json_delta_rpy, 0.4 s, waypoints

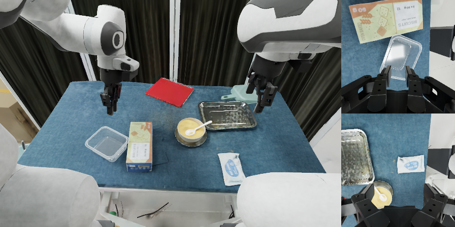R 329 -254 293, -2 0 -100, -100 1 2, 85. L 394 214 182, -32 10 -94, -93 14 33, 26. Camera -129 4 686, 71 -1 -71, 1 -100 2

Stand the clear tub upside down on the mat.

{"left": {"position": {"x": 31.9, "y": -17.7, "z": -85.8}, "rotation": {"roll": 4.3, "pitch": 24.8, "yaw": -12.4}}}
